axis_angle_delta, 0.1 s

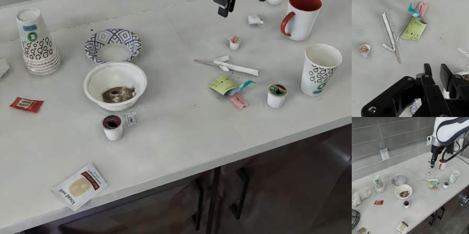R 548 106 257, 6 5 -100, -59 81 0, 19. Camera -111 439 752, 62 -21 -76, -31 -95 1

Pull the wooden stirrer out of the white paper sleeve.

position: 6.7 -0.8 -6.8; rotation: -0.22 0.21 0.95 9.6; gripper: 2.0
